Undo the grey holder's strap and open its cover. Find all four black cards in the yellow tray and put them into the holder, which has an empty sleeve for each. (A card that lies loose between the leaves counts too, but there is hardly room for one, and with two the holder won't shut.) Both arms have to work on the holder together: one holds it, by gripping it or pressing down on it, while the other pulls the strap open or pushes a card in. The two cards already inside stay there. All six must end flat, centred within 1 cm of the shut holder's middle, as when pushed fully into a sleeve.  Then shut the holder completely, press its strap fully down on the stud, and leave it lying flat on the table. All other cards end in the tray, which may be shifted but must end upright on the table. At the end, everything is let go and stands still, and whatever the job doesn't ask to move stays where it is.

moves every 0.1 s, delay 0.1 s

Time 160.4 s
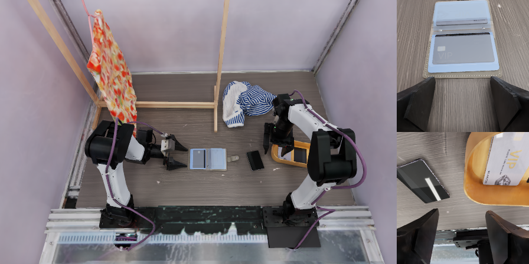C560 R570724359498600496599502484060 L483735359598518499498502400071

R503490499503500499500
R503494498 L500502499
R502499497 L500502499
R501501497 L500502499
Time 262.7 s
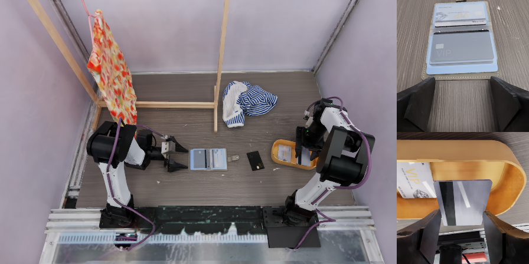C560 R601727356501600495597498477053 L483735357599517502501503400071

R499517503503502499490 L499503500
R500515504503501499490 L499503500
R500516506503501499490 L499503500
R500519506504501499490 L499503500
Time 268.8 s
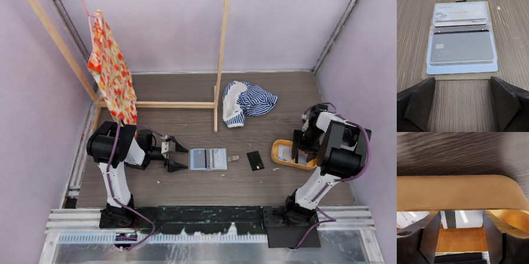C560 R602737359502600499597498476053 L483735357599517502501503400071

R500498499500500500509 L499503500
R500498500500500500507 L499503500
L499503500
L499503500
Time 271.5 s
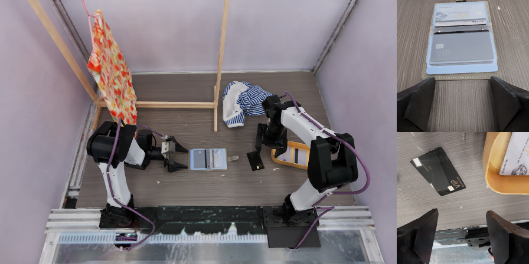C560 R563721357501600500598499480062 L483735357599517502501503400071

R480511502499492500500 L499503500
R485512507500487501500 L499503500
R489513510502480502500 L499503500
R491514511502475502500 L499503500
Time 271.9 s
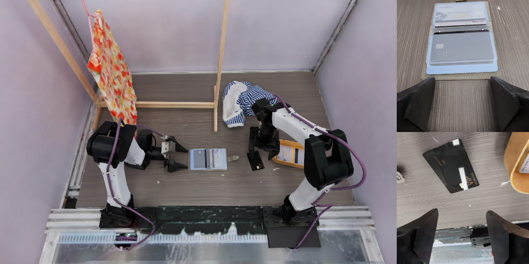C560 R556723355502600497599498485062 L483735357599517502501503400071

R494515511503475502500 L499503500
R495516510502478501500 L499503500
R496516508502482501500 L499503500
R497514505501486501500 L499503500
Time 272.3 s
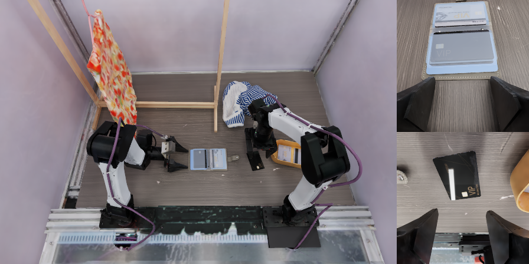C560 R554726357500600498600500505062 L483735357599517502501503400071

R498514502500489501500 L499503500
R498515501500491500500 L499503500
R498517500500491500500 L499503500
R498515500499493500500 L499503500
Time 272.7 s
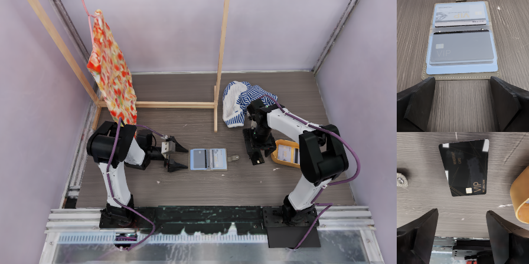C560 R554728358499600499599501512062 L483735357599517502501503400071

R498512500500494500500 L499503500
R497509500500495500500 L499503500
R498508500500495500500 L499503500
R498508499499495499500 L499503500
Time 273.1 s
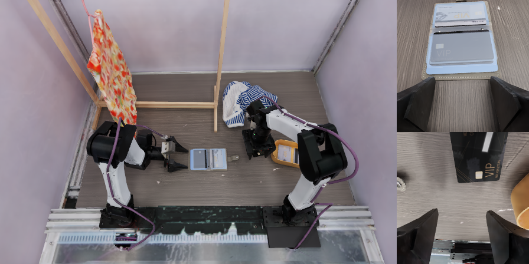C560 R554730359499600499599501514062 L483735357599517502501503400071

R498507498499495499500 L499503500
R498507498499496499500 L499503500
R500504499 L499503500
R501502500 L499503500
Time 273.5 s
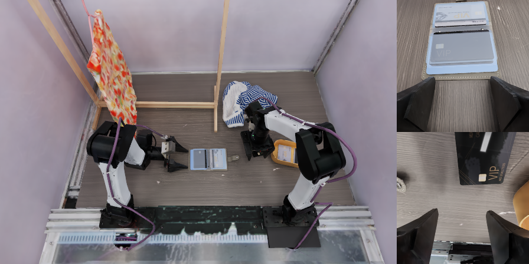C560 R554732358499600498598501517062 L483735357599517502501503400071

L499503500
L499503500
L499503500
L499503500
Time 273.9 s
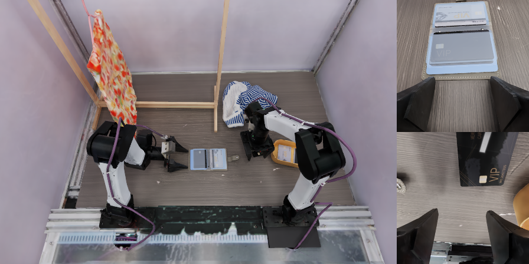C560 R553732358499600499598501518062 L483735357599517502501503400071

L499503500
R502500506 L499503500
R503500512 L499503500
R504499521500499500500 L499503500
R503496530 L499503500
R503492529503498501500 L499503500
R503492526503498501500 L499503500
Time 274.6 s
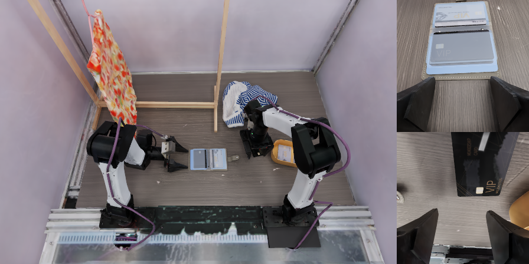C560 R554734363499600497598501519062 L483735357599517502501503400071

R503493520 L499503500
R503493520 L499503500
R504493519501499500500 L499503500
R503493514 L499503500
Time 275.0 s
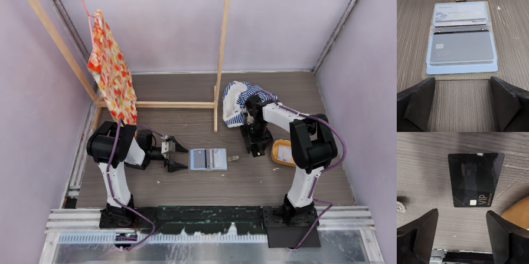C560 R554734368499600499598501521062 L483735357599517502501503400071

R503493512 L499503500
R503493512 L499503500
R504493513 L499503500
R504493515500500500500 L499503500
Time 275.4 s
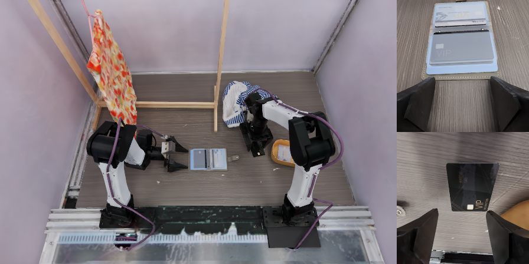C560 R554734371499600499597501523062 L483735357599517502501503400071

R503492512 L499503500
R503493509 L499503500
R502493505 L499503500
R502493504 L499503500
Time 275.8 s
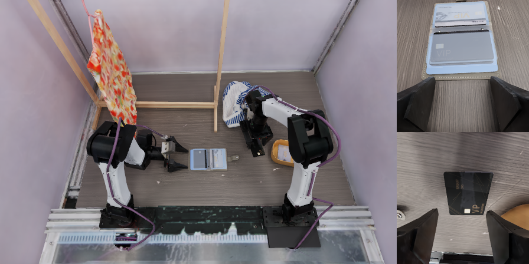C560 R555734373499600499597501523062 L483735357599517502501503400071

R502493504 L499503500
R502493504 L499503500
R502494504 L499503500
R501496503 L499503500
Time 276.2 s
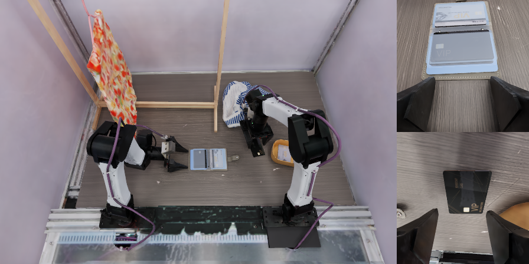C560 R555733374499600499597501523062 L483735357599517502501503400071

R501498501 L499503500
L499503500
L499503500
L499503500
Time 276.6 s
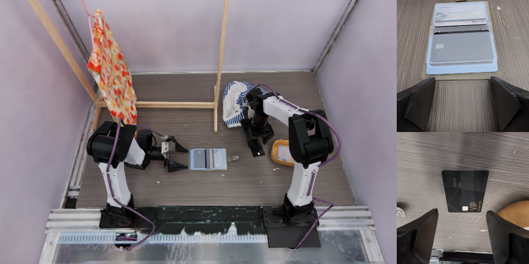C560 R555732374499600499597501522062 L483735357599517502501503400071

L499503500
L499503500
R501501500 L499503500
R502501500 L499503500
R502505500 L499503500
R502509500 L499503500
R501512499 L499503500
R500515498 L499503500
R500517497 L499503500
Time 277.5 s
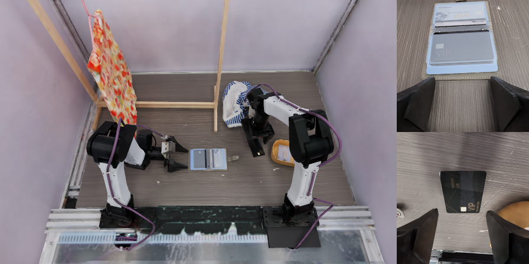C560 R556732374499600499597501522062 L483735357599517502501503400071

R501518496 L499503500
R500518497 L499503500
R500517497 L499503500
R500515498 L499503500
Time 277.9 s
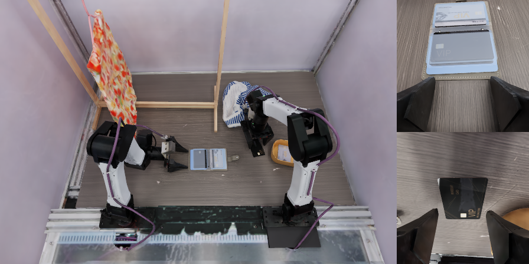C560 R556735374499600499597501522062 L483735357599517502501503400071

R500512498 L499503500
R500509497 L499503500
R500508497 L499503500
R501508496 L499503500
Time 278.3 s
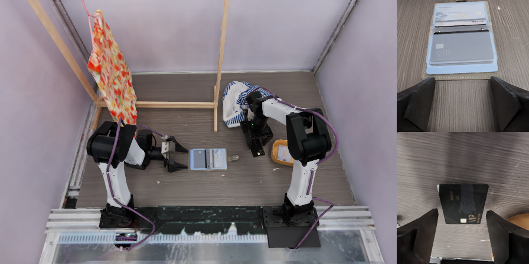C560 R556737375499600499597501522062 L483735357599517502501503400071

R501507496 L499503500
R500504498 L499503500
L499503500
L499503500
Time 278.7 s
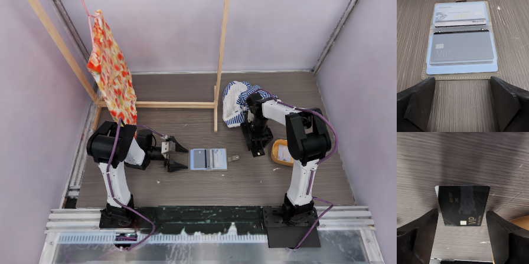C560 R556739374499600498597501522061 L483735357599517502501503400071

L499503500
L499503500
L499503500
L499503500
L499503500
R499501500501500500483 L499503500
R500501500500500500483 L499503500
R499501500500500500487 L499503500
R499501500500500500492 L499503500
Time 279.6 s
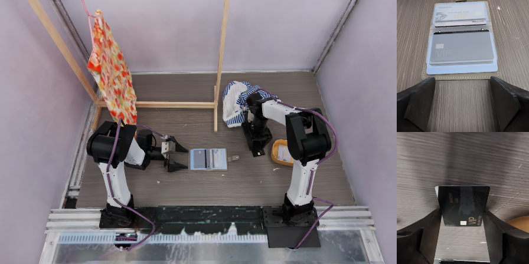C560 R556739374499600498597501522053 L483735357599517502501503400071

R499501500500500500492 L499503500
R499501500500500500492 L499503500
L499503500
L499503500
L499503500
L499503500
L499503500
L499503500
L499503500
L499503500
L499503500
L499503500
L499503500
L499503500
L499503500
R500494500 L499503500
R499487500 L499503500
R491479498500502500490 L499503500
R484472496 L499503500
R471469494501504501490 L499503500
R460467492501505502490 L499503500
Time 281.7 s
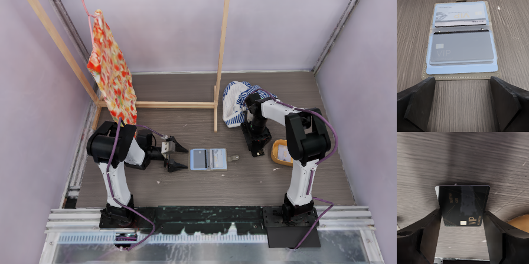C560 R554738373499600498597501522053 L483735357599517502501503400071

R462469491501506502490 L499503500
R460471490501508503490 L499503500
R459473490501509503490 L499503500
R455474488501510503490 L499503500
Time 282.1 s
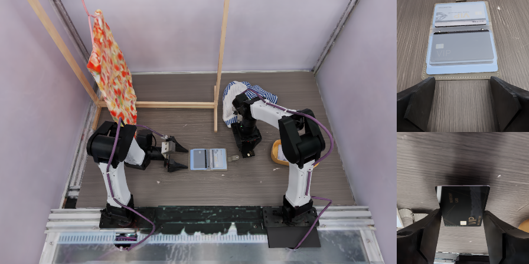C560 R544735371499600498598501521053 L483735357599517502501503400071

R463476491501509503490 L499503500
R462478490500509503490 L499503500
R463481489499510503490 L499503500
R457481488499510503490 L499503500
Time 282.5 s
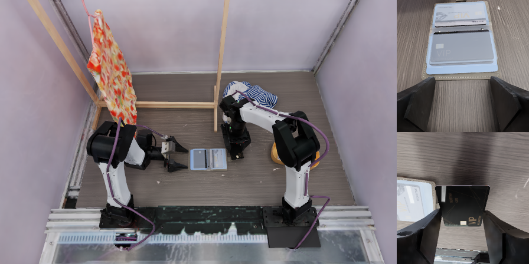C560 R531732367497600500599503516053 L483735357599517502501503400071

R464484489499508502490 L499503500
R463485487498508502490 L499503500
R466486488498508502490 L499503500
R466486489498508502490 L499503500
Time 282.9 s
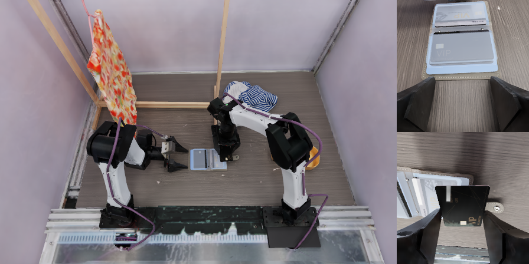C560 R521731364496600500599504512053 L483735357599517502501503400071

R471486491499507502490 L499503500
R475488490498506502490 L499503500
R480490493498506502490 L499503500
R483491495499506502490 L499503500
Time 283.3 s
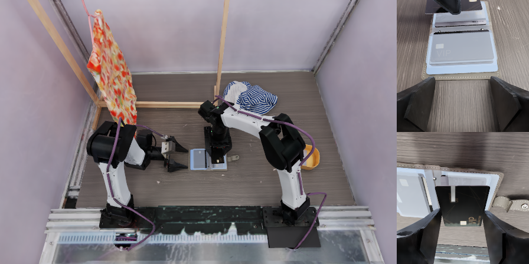C560 R512731362494600500600505508053 L483735357599517502501503400071

R484491495499505502490 L499503500
R485490496500504503490 L499503500
R488488497500503503490 L499503500
R489490499500502503490 L499503500
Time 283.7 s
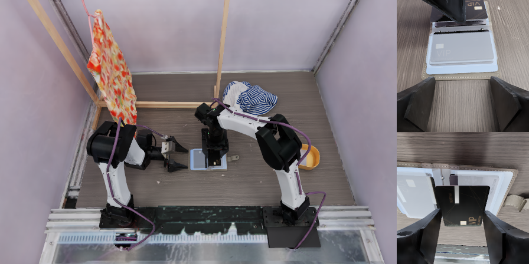C560 R509733360495600499600505504053 L483735357599517502501503400071

R490493501500502504490 L499503500
R490495501500502504490 L499503500
R491496500500502504490 L499503500
R493494499500501503490 L499503500
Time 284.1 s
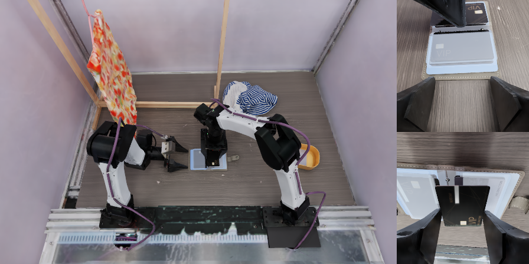C560 R508733360493600499600507503053 L483735357599517502501503400071

R495494498 L499503500
R497494497 L499503500
R498494496 L499503500
R498493496 L499503500
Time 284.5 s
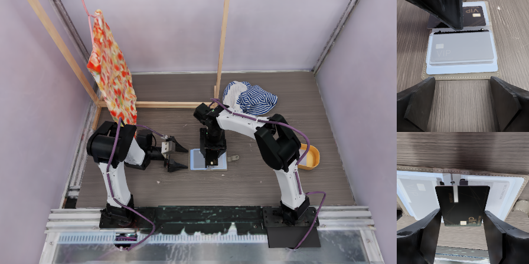C560 R507733361491600500600509503053 L483735357599517502501503400071

R498493496 L499503500
R498493496 L499503500
R499494497 L499503500
R500494498 L499503500
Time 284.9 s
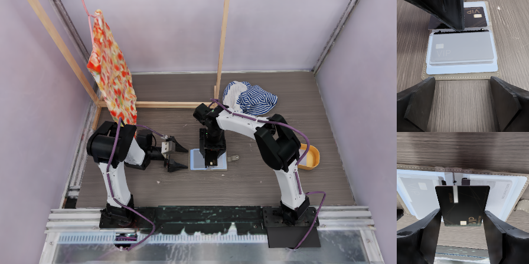C560 R506733360490600499600510502053 L483735357599517502501503400071

R500494500 L499503500
R500494501 L499503500
R499494502 L499503500
R498495503 L499503500
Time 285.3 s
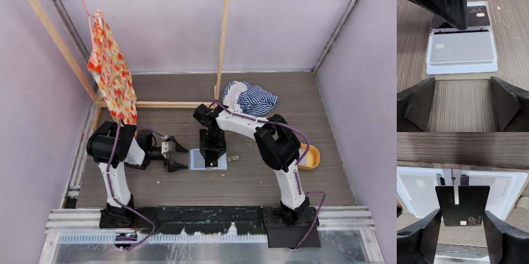C560 R506733359491600498600509502053 L483735357599517502501503400071

R498495503 L499503500
R498496503 L499503500
R498496503 L499503500
R498496502 L499503500
R499497502 L499503500
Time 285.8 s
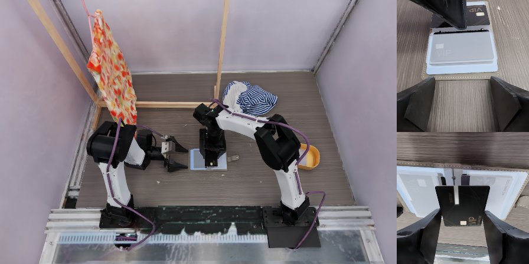C560 R506733360491600498600509502053 L483735357599517502501503400071

R500498501 L499503500
L499503500
L499503500
L499503500
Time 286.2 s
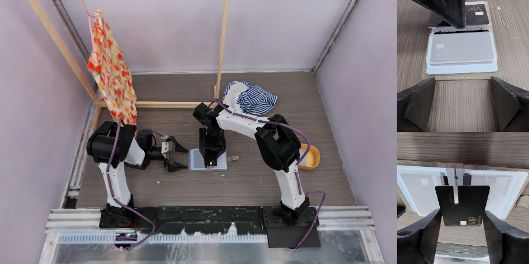C560 R506732360490600499600510502053 L483735357599517502501503400071

L499503500
L499503500
L499503500
L499503500
L499503500
L499503500
R503502499 L499503500
R504503499 L499503500
R504506498 L499503500
R504509497 L499503500
R503511498 L499503500
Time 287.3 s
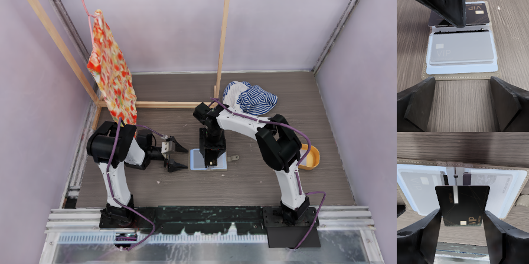C560 R506732360490600499600510502053 L483735357599517502501503400071

R501510500 L499503500
R500508501 L499503500
R500507501 L499503500
R500507500 L499503500
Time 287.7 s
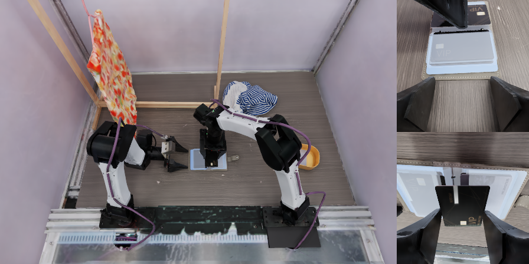C560 R506733359491600499600509502053 L483735357599517502501503400071

R501507500 L499503500
R501507500 L499503500
R501506500 L499503500
R500505500 L499503500
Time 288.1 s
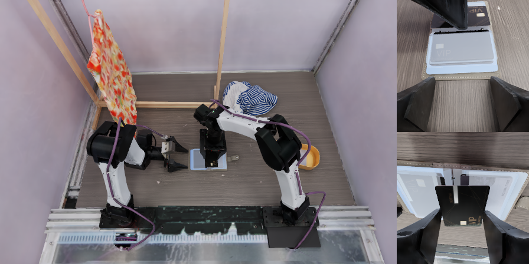C560 R506733359490600499600510502053 L483735357599517502501503400071

R500504500 L499503500
R501504500 L499503500
R501503499 L499503500
R501503499 L499503500
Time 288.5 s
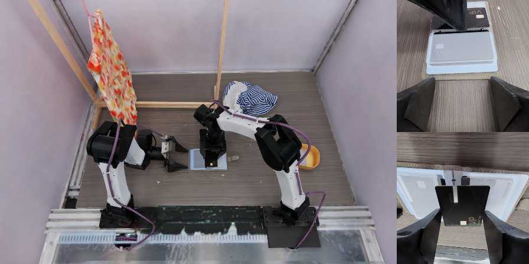C560 R506734360490599499599510502053 L483735357599517502501503400071

R501502499 L499503500
R501502499 L499503500
R501502499 L499503500
R501502499 L499503500
R501502499 L499503500
R501502499 L499503500
R501502499 L499503500
R501502499 L499503500
L499503500
L499503500
L499503500
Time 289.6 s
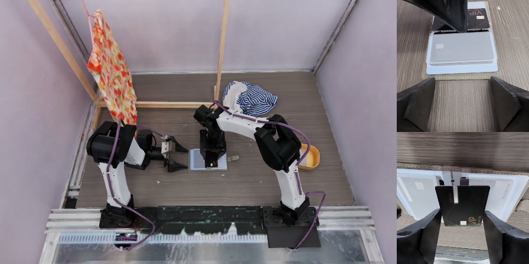C560 R506734359490600499600510502053 L483735357599517502501503400071

L499503500
R501500501 L499503500
R502500501 L499503500
R502500501 L499503500
L499503500
L499503500
L499503500
L499503500
L499503500
L499503500
L499503500
L499503500
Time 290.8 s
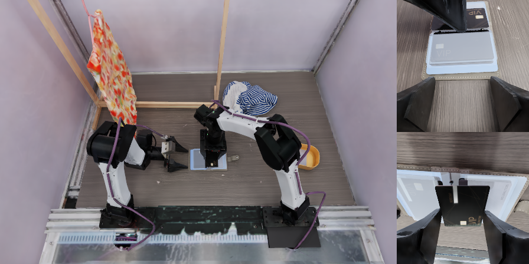C560 R507734360490600499600510502053 L483735357599517502501503400071

L499503500
L499503500
L499503500
L499503500
L499503500
L499503500
L499503500
L499503500
L499503500
L499503500
L499503500
L499503500
L499503500
L499503500
L499503500
L499503500
L499503500
L499503500
L499503500
R501500500 L499503500
L499503500
L499503500
L499503500
L499503500
L499503500
L499503500
L499503500
L499503500
L499503500
L499503500
L499503500
L499503500
L499503500
L499503500
L499503500
R499499501 L499503500
L499503500
L499503500
R499499501 L499503500
R499499501 L499503500
R499499501 L499503500
R499499501 L499503500
R499499501 L499503500
R499499501 L499503500
R499499501 L499503500
L499503500
L499503500
L499503500
L499503500
R498499501 L499503500
R498499500 L499503500
R498499500 L499503500
R498499500 L499503500
R498499500 L499503500
R498499500 L499503500
R498499500 L499503500
L499503500
L499503500
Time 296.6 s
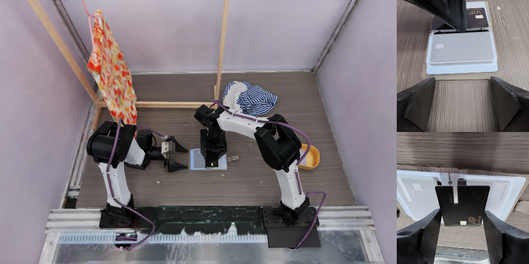C560 R507735360491600499600510502053 L483735357599517502501503400071

L499503500
L499503500
L499503500
L499503500
L499503500
L499503500
R500500500500500500514 L499503500
R500500500500500500509 L499503500
R500500500500500500507 L499503500
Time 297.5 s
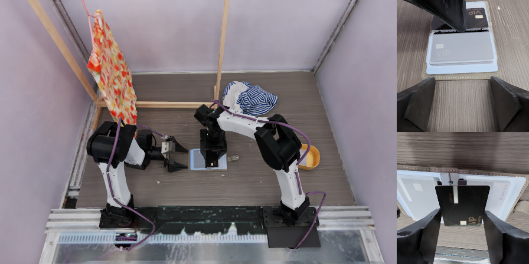C560 R507735360490600499600510502058 L483735357599517502501503400071

L499503500
L499503500
L499503500
L499503500
R500501500500500502500 L499503500
R500502501500500504500 L499503500
R500503500500500506500 L499503500
R500504500500500508500 L499503500
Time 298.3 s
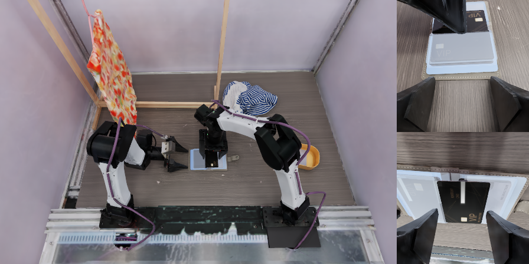C560 R507735360490599499599510502061 L483735357599517502501503400071

R502503500500500506500 L499503500
R501501501501500505500 L499503500
R501502500501499503500 L499503500
R501502499501499503500 L499503500
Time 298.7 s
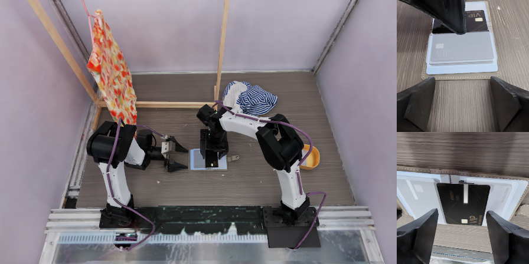C560 R507735360486599498599514501061 L483735357599517502501503400071

R501502500 L499503500
R501502500 L499503500
R501502500 L499503500
R501502500 L499503500
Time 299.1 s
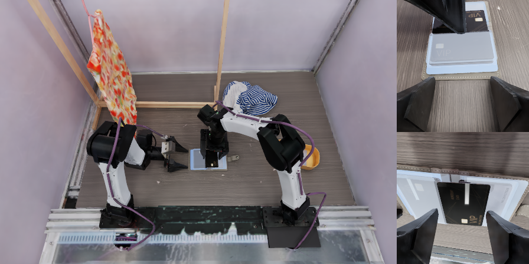C560 R507735360484599499599516501061 L483735357599517502501503400071

R501502500 L499503500
R501503500 L499503500
R501503500 L499503500
R500502499 L499503500
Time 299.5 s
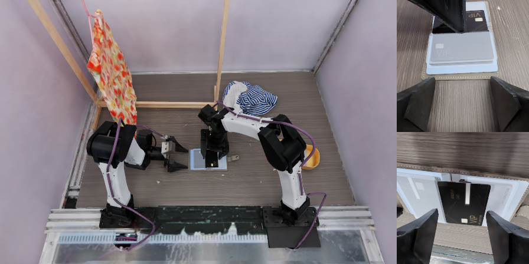C560 R507735360483598499598517502061 L483735357599517502501503400071

R500502499 L499503500
R500502499 L499503500
R500502499 L499503500
R500502500 L499503500
R500502500 L499503500
R500502500 L499503500
R500502499 L499503500
R500503499 L499503500
R500503500 L499503500
R497503500 L499503500
R492503500 L499503500
R488503500 L499503500
R485503501 L499503500
R482502501 L499503500
R480502500 L499503500
R480502501 L499503500
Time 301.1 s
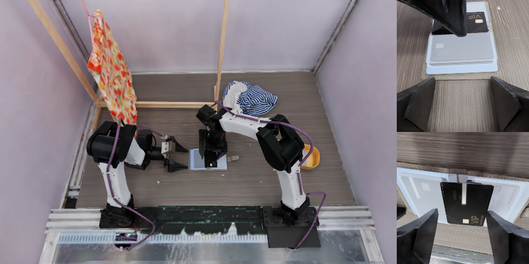C560 R505735360483598499598517503061 L483735357599517502501503400071

R480502501 L499503500
R480502501 L499503500
R480501500 L499503500
R484501500 L499503500
